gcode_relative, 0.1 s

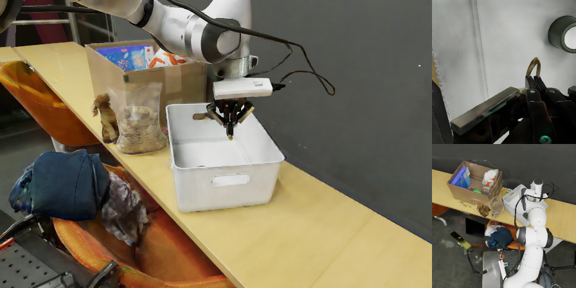R 765 -152 177, 7 -2 -100, -64 76 -6, 5. Camera 172 -446 549, 73 42 -54, 52 -85 5

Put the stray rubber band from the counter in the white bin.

G91 G1 X0.3 Y-0.1 Z-12.8 A-0.2 B0.0 C0.1 S0.0
